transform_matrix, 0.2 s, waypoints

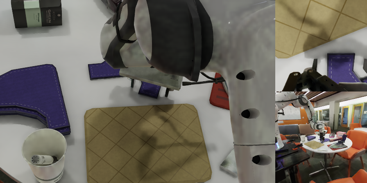R 650 60 8, 1 -1 -100, 32 95 -1, 85. Camera -14 191 871, 60 -9 -79, -5 -100 8
matrix: -0.948 0.318 0.005 0.650 0.318 0.948 -0.008 0.060 -0.007 -0.006 -1.000 0.008; gripper: 0.085

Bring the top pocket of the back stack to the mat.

matrix: -0.949 0.316 0.003 0.649 0.316 0.949 -0.004 0.061 -0.004 -0.003 -1.000 0.010
